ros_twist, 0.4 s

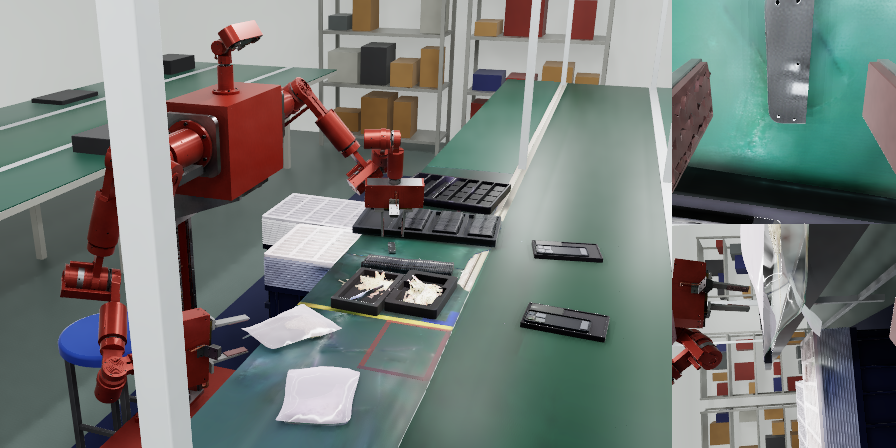R 172 -308 13, 52 85 -8, -5 -6 -100, 74. L 347 319 65, -8 24 -97, -95 -31 0, 50. Camera 896 -1679 841, -32 88 -34, 94 34 0

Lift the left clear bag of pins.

right_twist: {linear: {x: 0.027, y: 0.033, z: -0.003}, angular: {x: 0.09, y: -0.09, z: -0.02}}
right_gripper: {position: 0.061}
left_twist: {linear: {x: 0.000, y: -0.040, z: 0.029}, angular: {x: -0.23, y: 0.24, z: 0.16}}
left_gripper: {position: 0.080}
